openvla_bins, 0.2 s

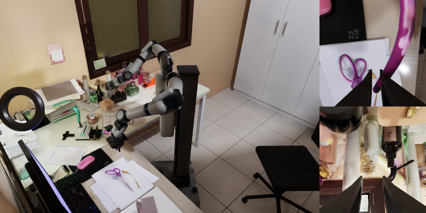R -409 -156 1920, -54 20 82, -73 37 -57, 31. L -245 241 1368, -9 71 70, 81 -36 47, 12. Base. Camera 1111, 0 -83 -56

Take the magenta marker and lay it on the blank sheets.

125 132 137 131 131 129 90 132 144 113 124 125 123 24 128 128 128
